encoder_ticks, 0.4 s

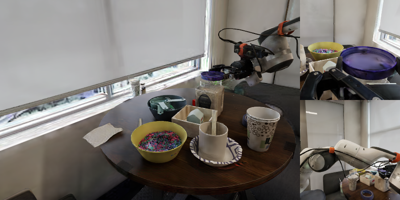R joints -35 36 3 -84 81 80 58, 685 -114 173, 33 95 0, 94 -32 5, 86. Camera 292 618 401, 69 -62 -38, -69 -72 -7
1646,2452,2085,1090,2970,2957,2703,86

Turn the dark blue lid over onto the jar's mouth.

1645,2407,2094,1095,2956,2964,2156,76
